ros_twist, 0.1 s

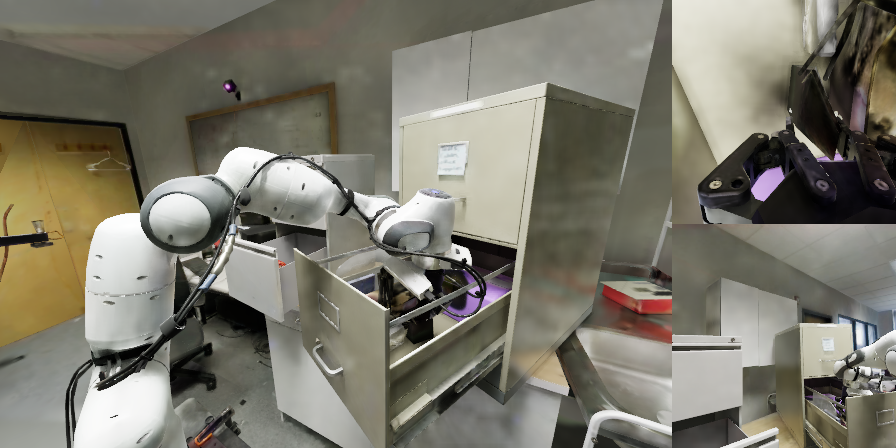R 544 -360 235, 23 7 -97, 53 82 18, 42. Camera -86 -492 638, 81 53 -24, 54 -84 -5

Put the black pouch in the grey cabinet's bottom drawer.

twist: {linear: {x: 0.000, y: 0.000, z: 0.000}, angular: {x: 0.00, y: 0.00, z: 0.00}}
gripper: {position: 0.041}
